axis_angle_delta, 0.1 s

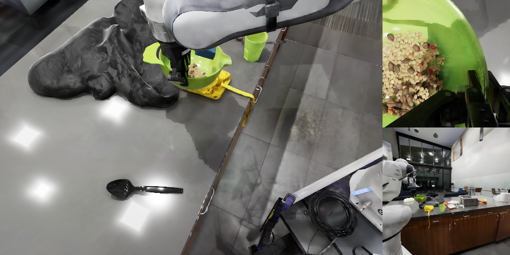R 451 445 242, -3 -11 -99, -78 62 -5, 6. Camera 36 618 746, 47 -21 -86, -43 -90 -1

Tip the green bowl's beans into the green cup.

position: 1.6 -3.6 0.8; rotation: 0.71 -0.42 0.57 5.2; gripper: 0.0
